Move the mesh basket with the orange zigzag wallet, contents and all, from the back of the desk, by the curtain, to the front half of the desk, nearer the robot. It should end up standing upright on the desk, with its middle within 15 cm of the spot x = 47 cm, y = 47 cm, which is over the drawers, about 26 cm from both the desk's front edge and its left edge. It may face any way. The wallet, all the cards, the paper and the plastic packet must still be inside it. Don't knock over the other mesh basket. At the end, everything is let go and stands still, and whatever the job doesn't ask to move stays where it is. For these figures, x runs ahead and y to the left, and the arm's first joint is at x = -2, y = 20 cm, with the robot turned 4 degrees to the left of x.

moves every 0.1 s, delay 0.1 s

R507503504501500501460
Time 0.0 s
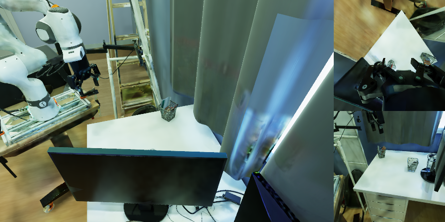C541 R416640442513599489550504587087e303549502

R514506507502501501460
R527512514504502502460
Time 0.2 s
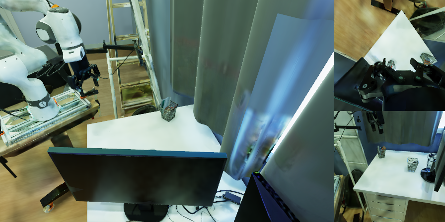C541 R416640442512599489549504587079e303549501

R539515518505503503460
R555520524507503504469
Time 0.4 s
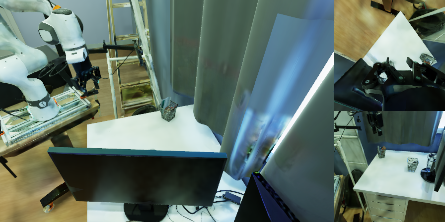C541 R418642444511599490550503587059e306549500

R566525528509504505479
R576530532510504506489
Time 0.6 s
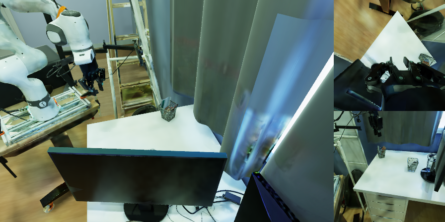C541 R424645448509599492550502586039e312547496

R581534534512505506500
R584537535512505507500
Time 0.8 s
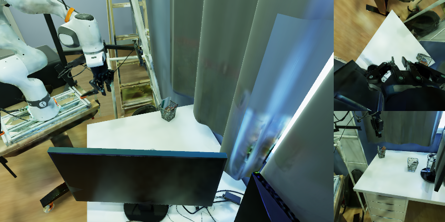C541 R434649453506600496552500586032e321547491

R584539534512505508500
R582540533511505509500
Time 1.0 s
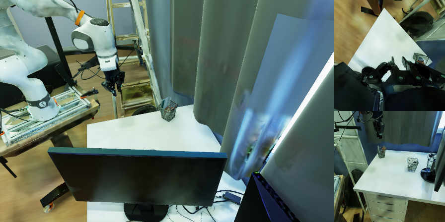C541 R447656461503600504554495584032e335549482

R580541532511505509500
R579542532511505510500
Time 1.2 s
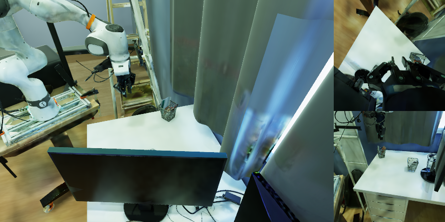C541 R455660465501600508555493583032e344551477

R577542533511505510500
R575543532510505510500
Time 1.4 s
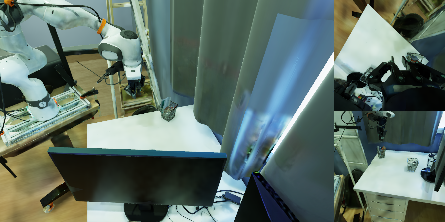C541 R468668472496599515557490581032e359559471

R572544531510505509500
R565543527508505509500
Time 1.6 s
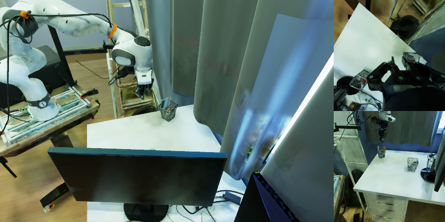C541 R475673476494598519559488580032e367565468

R559541523507505508500
R549535518506504507500
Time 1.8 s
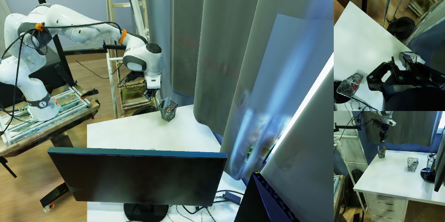C541 R484680482490597524561487578032e377575467

R542530513504503506500
R532522508503503505500
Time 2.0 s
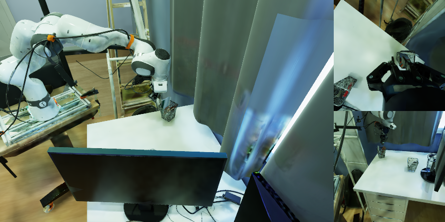C541 R490685486488595528562485577032e384583466

R525516504501502504500
R517508500500502503500
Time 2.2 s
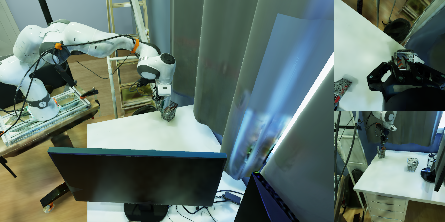C541 R494689488487594531563484576032e388590466

R510503497499501502500
R506499495498501502500
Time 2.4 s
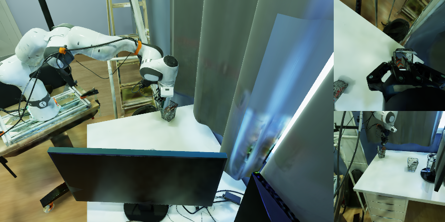C541 R496691489486594532563484576032e390594467

R503498494498501502500
R501498494497501502500
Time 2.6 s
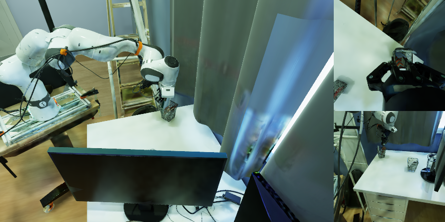C541 R497691489486594532564483575032e390595467

R501499495497501502500
R501500496
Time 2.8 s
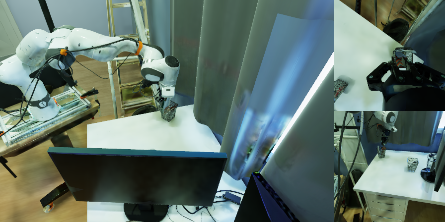C541 R497691488486594532564484575032e391596467

R501500498
hold
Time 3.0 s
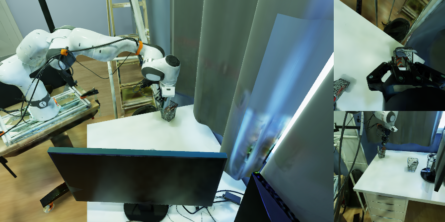C541 R497691488485594530564486575032e391596467

hold
hold
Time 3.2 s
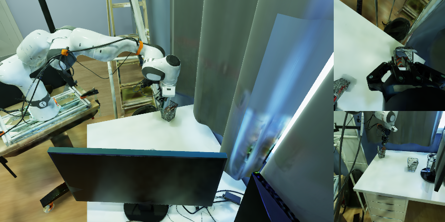C541 R498691487485594530565486575032e391597468

hold
hold
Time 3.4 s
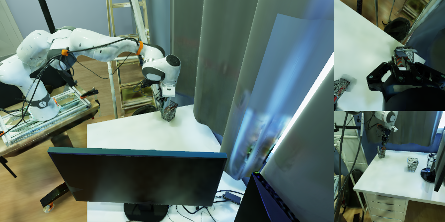C541 R498691487485594530565487575032e391597468

hold
R499506503
R499513506500498500500
R499522509
R499529511500497500500
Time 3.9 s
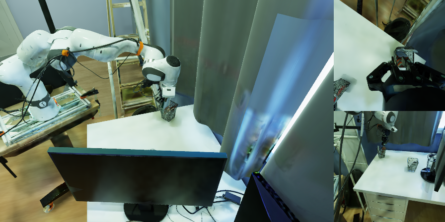C541 R497693488484594530564487576032e392598468

R500532510500497499500
R502532508500498498500
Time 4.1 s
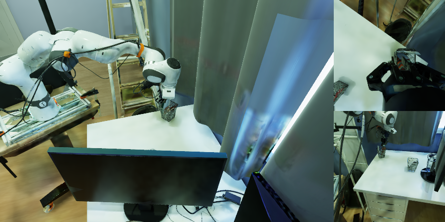C541 R496697490482594529563488576032e393600469

R504529506501498497500
R503527505501499496500
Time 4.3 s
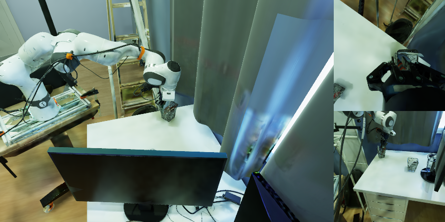C541 R495701491481594529563489577032e393601469

R503523504501499496500
R502521503500498496500
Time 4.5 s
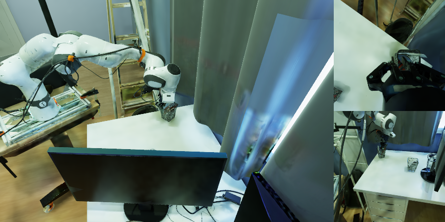C541 R495705492482594530564488576032e394603469

R500518503500498497500
R500516503500498497500
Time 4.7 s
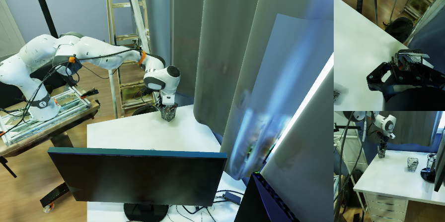C541 R495707492482594530564488576032e394604469

R500513503500498497500
R500511502500498496500
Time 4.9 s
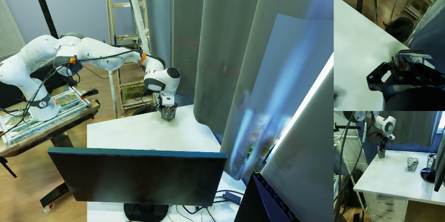C541 R495709493482594530563488576032e395605469

R500508501500498496500
R500506500500498497500
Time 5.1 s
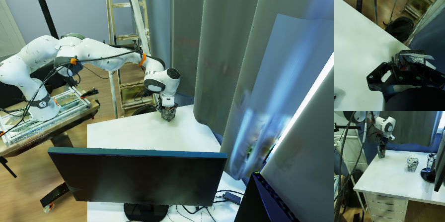C541 R495711493482594530563488576032e395606469

R500504500500498497467
R501504500500499497467
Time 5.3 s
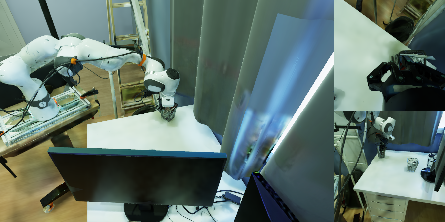C541 R495711493482594530563488577031e395606469

R501503500500499497470
R501503500500499497480
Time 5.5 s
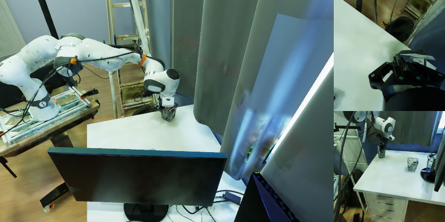C541 R495711493482594530563488577014e395606469

R500502500500498498490
R499501500500499498495
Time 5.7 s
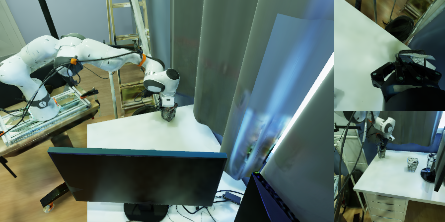C541 R496712493483594530563487577005e395606469

R497496500500499499495
R497492499500500499495
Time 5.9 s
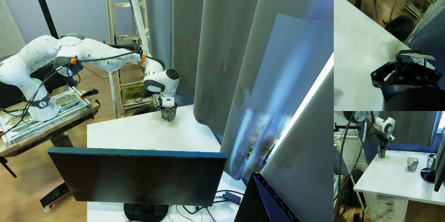C541 R496712493484594529562487577005e395605469

R494484497
R492476494
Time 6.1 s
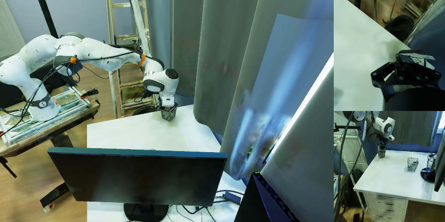C541 R496712493485595529562486578005e394604469

R489473490
R488471488
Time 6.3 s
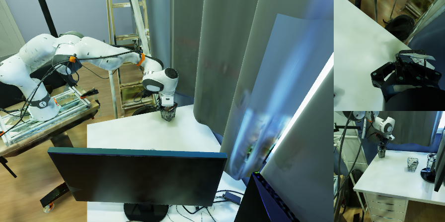C541 R495710492485595528562487578005e394603469

R489476491
R492482496
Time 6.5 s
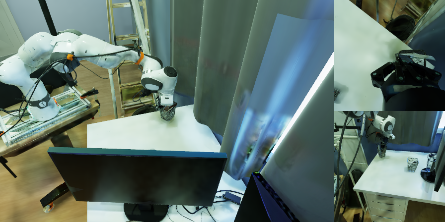C541 R494708490485595528562487578005e393600468

R495487501
R497489504
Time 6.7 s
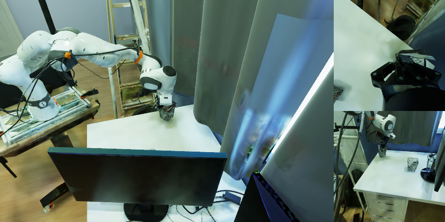C541 R493706489484595527562488578005e392598467

R499490505
R500489504
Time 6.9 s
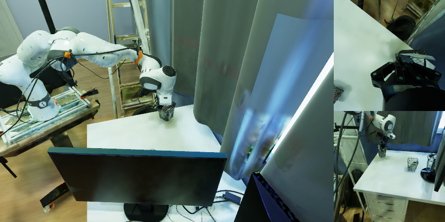C541 R492707489484595527561488578005e392598467

R500489504
R499491503
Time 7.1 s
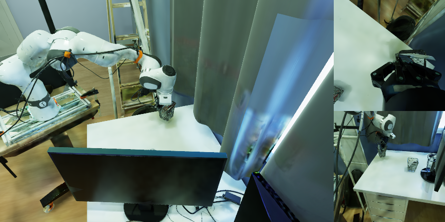C541 R492706489485595528562487578005e391597467

R498494502
R498498502
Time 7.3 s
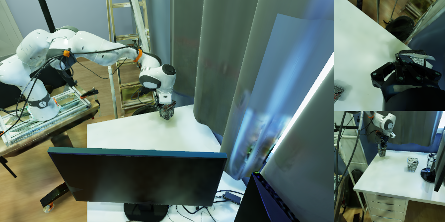C541 R493704489485595529562486577005e391596467

R498500501
R498501501
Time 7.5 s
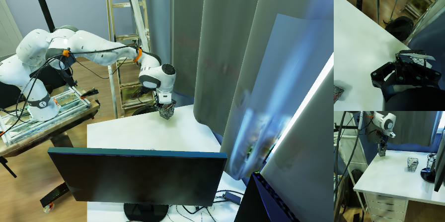C541 R493704489485595529562486577005e391596467

hold
hold
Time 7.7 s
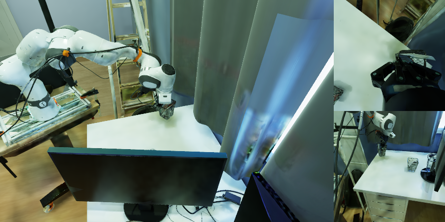C541 R492704490485594529562486577005e391596467

hold
hold
hold
